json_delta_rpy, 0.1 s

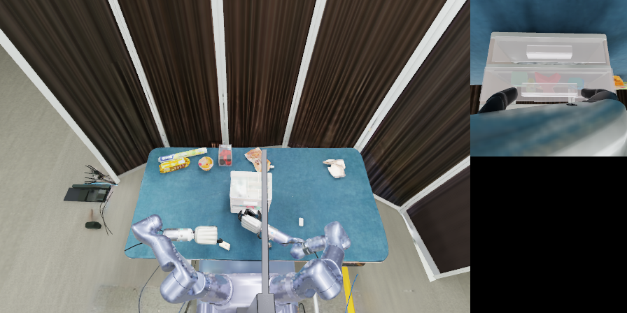R 380 -18 116, 81 -4 -59, 5 100 0, 81, tips -6 79 132, -13 145 140, -22 85 85, -38 77 76, -54 79 68. L 243 161 107, 10 -27 -96, -13 -96 26, 47, tips -5 88 121, 8 127 142, 19 82 84, 31 76 70, 49 80 63. Camera -117 45 1411, 54 1 -84, 0 -100 -1

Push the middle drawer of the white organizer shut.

{"right": {"position": {"x": 2.4, "y": -0.1, "z": -0.2}, "grip": 0.84}, "left": {"grip": 0.50}}
